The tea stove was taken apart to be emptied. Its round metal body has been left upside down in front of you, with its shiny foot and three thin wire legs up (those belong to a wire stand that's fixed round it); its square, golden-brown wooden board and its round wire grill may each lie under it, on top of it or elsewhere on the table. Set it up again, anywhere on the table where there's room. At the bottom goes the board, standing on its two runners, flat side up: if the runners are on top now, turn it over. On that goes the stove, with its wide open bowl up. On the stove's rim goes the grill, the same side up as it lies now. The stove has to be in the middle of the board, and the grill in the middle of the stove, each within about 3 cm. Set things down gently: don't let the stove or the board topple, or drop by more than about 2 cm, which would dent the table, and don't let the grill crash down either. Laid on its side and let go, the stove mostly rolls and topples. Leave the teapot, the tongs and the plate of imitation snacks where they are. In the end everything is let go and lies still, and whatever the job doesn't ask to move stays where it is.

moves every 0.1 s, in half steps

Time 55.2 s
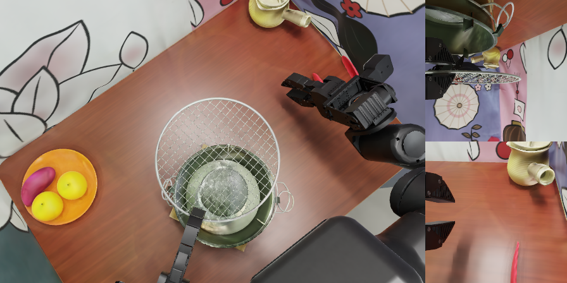C578 R548707329458578546552563442028e646664257 L493676249532514594504401514013e502658111

L510510431498502503490
L511520434
L512526442498498503490
L508524459
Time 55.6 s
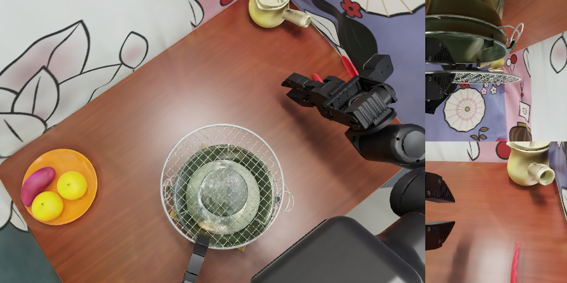C578 R548707329458578546552563442028e646664257 L496680237532516593506401515013e511645108

L507522473e507460490
L507524480498498499490e493464490
L509524484
L505516489498498499490
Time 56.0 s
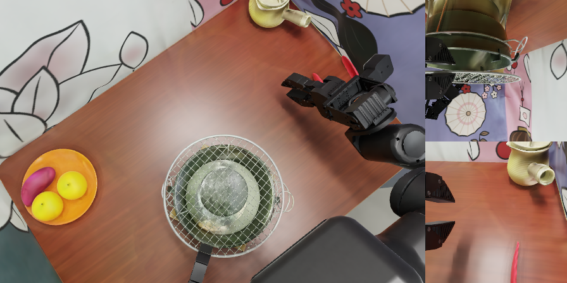C578 R548707329458578546552563442028e646664257 L497685233531517594506401516013e512640107

L503514492e490480493
L503512495e480480490
L506512495
L505510496
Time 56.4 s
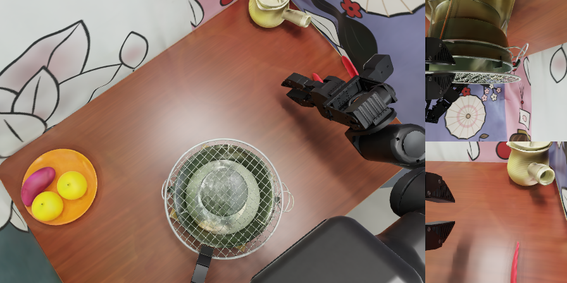C578 R548707329458578546552563442028e646664257 L497688231530518594506402516013e510638106

L501510498
L499512502e479494495
L499508502e480492493
L501506498
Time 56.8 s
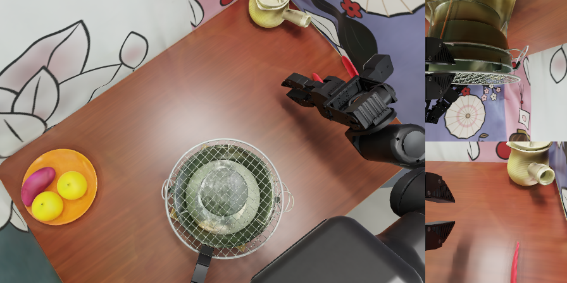C578 R548707329458578546552563442028e646664257 L497689232530517594506401516013e508638105

L501504498
L501504498
L501504498
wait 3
L500502500500498500522
L500502500500498500522
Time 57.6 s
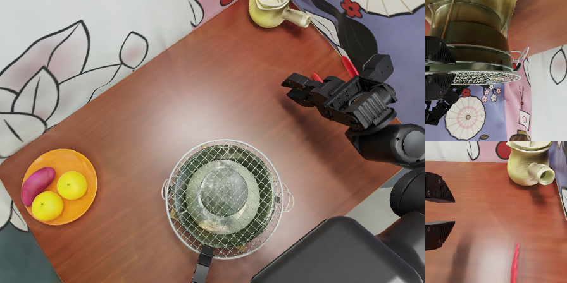C578 R548707329458578546552563442028e646664257 L497690231530517594506402516021e508637105

L500498500500498500518
L499496502500500500507
hold
hold
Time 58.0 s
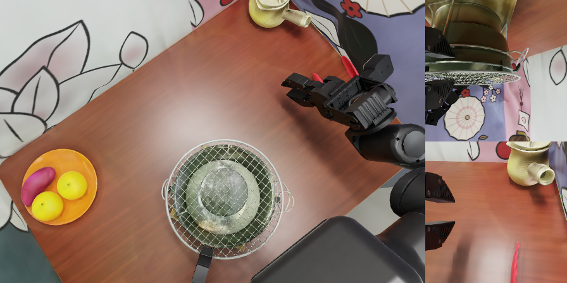C578 R548707329458578546552563442028e646664257 L497690231530518594506402517033e508637105

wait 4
L497500493
L495500487
L493502473e484464491
L490502466e484456491
